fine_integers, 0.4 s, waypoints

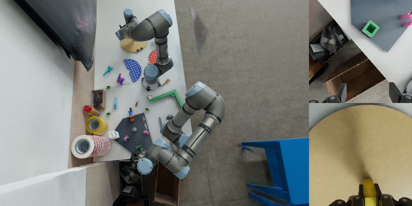R -24 -784 44, 0 0 -100, 9 -100 0, 19. L 297 299 272, 0 -1 -100, -87 -50 1, 66. Camera 219 244 1429, -11 -24 -96, -91 42 0
-2367,-78416,4392,31382,1459,-22,1947,29678,29907,27170,27152,-15671,1,6627

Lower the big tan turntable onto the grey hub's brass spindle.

-725,-75273,11995,31198,3308,32,42,29676,29914,27176,27151,-15673,1,6634
